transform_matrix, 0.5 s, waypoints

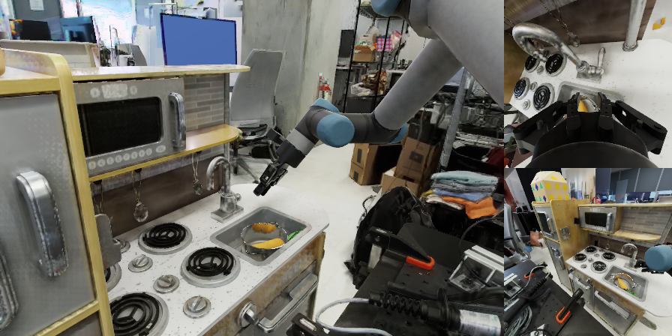R 733 -259 91, 35 47 -81, 30 -87 -38, 39. Camera 223 390 473, 60 -71 -36, -75 -66 4
matrix: 0.886 0.298 0.355 0.733 0.105 -0.874 0.474 -0.259 0.451 -0.383 -0.806 0.091; gripper: 0.039

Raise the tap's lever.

matrix: 0.774 0.165 0.612 0.833 -0.248 -0.809 0.533 -0.268 0.583 -0.564 -0.585 0.078
